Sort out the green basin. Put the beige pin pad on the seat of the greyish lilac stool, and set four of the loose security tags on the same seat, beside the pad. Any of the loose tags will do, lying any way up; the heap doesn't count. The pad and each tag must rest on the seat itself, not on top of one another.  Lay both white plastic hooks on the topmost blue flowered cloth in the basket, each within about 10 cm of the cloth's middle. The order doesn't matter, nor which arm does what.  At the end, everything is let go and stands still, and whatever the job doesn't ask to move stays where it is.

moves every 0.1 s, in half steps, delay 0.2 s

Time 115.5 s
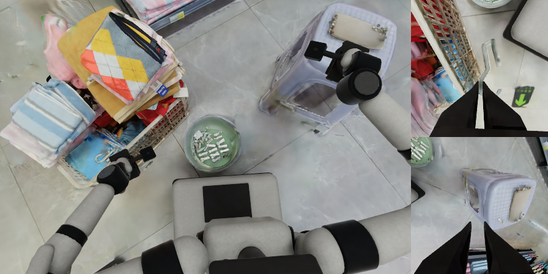C577 R594661339514594531538465586023e619618246 L430722272497600506549507413007e429617201

L468490498498496500500
L464490495498496500500
L466492495498496500500
L464492499498496500500
L464494499498496500500
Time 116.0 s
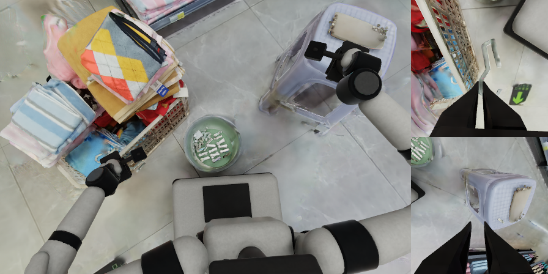C577 R594661339514594531538465586023e619618246 L424721270498600504552505415007e430616199

L466496497498496498500
L466496497498494498500
L466494497496494498500
L468496496496496498500
L468496496498496500500
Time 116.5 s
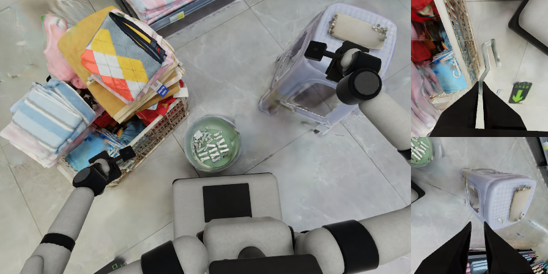C577 R594661339514594531538465586023e619618246 L416720270498600503555504417007e430616198

L468498496498494498500
L468498498496494498500
L466498497496494498500
L470500500
L472500500498496498500
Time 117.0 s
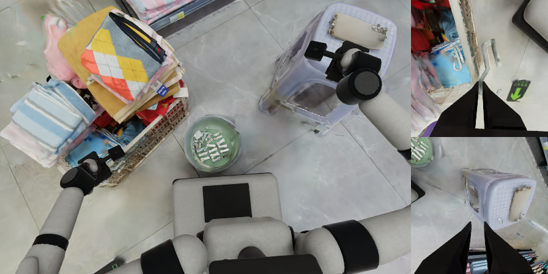C577 R594661339514594531538465586023e619618246 L407719268499600502560502420007e430616199

L472500502496496498500
L474500502496496498500
L474500502
L474500502498496496500
L472498504496496496500
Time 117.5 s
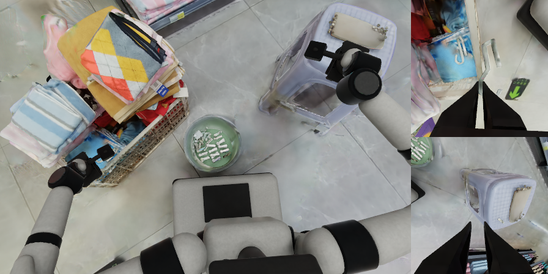C577 R594661339514594531538465586023e619618246 L399719268499600500564501423007e429616201

L472498502496496498500
L476500502
L478502502498498498500
L480500502498496498500
L484500503
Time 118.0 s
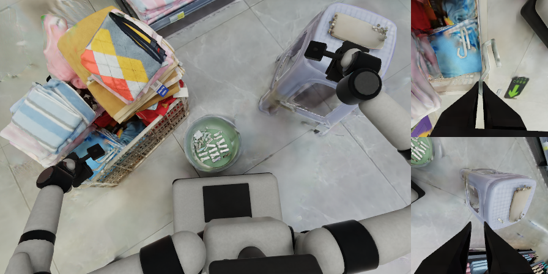C577 R594661339514594531538465586023e619618246 L393718267500600499567499425007e428616203

L486500505498498496500
L486500505
L488500505
L492502503498500498500
L492500503
